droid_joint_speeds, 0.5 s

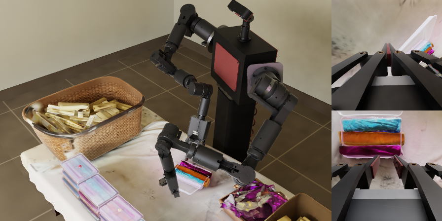R joints -24 112 32 -67 29 87 58, 262 181 48, 30 22 -93, 61 -79 1, 36. L joints 49 62 -76 -81 -67 110 -31, 420 389 71, -24 -18 -95, -19 -95 23, 0. Camera 865 1472 1313, -28 -78 -56, -94 34 0

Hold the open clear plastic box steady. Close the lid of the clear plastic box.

[0.04, 0.00, -0.05, 0.03, 0.06, -0.03, 0.04, 0.54, 0.02, 0.03, 0.00, -0.10, -0.02, 0.04, -0.20, 1.00]
